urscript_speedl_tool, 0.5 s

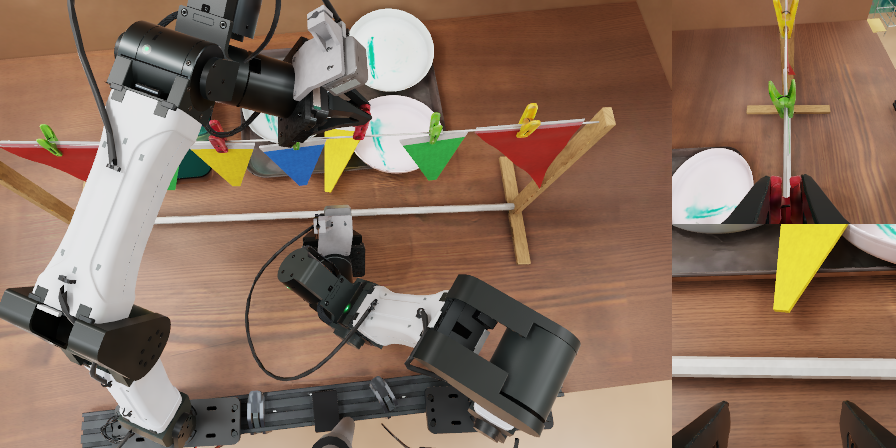R -7 800 256, -5 54 84, 100 0 5, 49. L 27 481 300, 86 51 5, 5 1 -100, 15. Camera 853, 0 95 32, 100 0 0

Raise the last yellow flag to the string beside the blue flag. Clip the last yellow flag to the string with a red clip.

speedl(in_tool([0.026, 0.001, 0.044, -0.27, 0.01, 0.02]), a=5) # right
rq_move(120) # right
speedl(in_tool([0.000, 0.000, 0.000, 0.00, 0.00, 0.00]), a=5) # left
rq_move(255) # left
